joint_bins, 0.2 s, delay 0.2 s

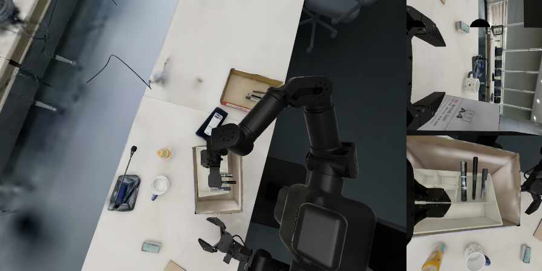R joints -130 -46 122 -116 -56 38 58, 412 -104 212, -6 25 -97, 96 27 1, 3. L joints 48 12 9 -142 14 16 -4, 370 233 83, 95 -14 -29, -14 -99 2, 108. Camera 455 -139 1056, 2 -12 -99, -97 -25 1

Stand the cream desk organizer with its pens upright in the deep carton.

142 130 133 130 134 123 115 0 128 128 128 128 128 128 128 255
